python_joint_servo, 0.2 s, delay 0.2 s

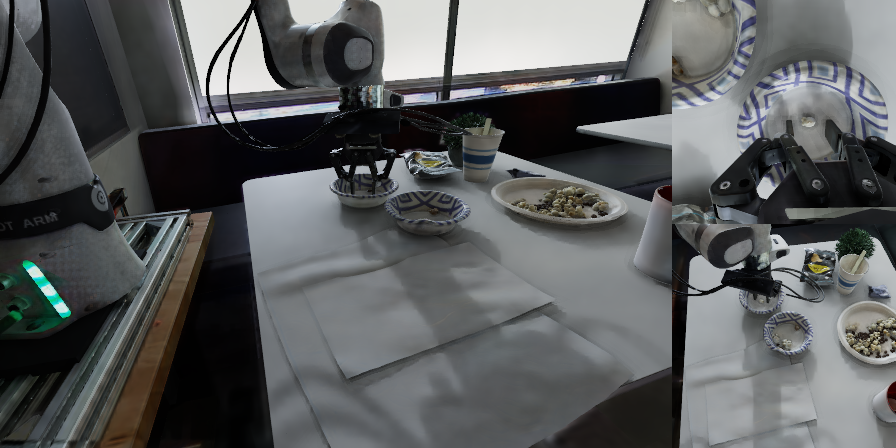R joints 14 25 12 -134 -15 158 -29, 444 241 18, 0 0 -100, -94 34 0, 43. Camera 277 -408 287, 14 88 -46, 98 -18 -6
arm.servo_j([0.249, 0.437, 0.215, -2.347, -0.268, 2.764, -0.510])
arm.gripper.move(0.043)

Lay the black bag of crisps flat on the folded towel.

arm.servo_j([0.237, 0.406, 0.230, -2.356, -0.251, 2.741, -0.523])
arm.gripper.move(0.060)
